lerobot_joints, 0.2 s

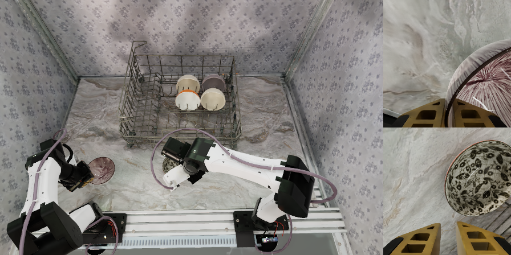R joints 63 89 71 -61 6 -64, 159 -37 126, 18 12 -98, 79 58 21, 14. L joints 27 63 40 -66 11 -13, 147 350 73, 10 -15 -98, 66 -73 18, 4. Camera -119 -48 902, 51 0 -86, -2 -100 -1
{"right_j1.pos": 62.8, "right_j2.pos": 88.7, "right_j3.pos": 70.9, "right_j4.pos": -61.2, "right_j5.pos": 6.4, "right_j6.pos": -64.1, "right_grip.pos": 15, "left_j1.pos": 27.2, "left_j2.pos": 62.9, "left_j3.pos": 39.6, "left_j4.pos": -65.6, "left_j5.pos": 10.8, "left_j6.pos": -12.9, "left_grip.pos": 4}

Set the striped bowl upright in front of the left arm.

{"right_j1.pos": 62.7, "right_j2.pos": 88.8, "right_j3.pos": 70.6, "right_j4.pos": -61.2, "right_j5.pos": 5.4, "right_j6.pos": -64.0, "right_grip.pos": 15, "left_j1.pos": 27.3, "left_j2.pos": 62.4, "left_j3.pos": 39.5, "left_j4.pos": -64.8, "left_j5.pos": 11.5, "left_j6.pos": -12.3, "left_grip.pos": 0}
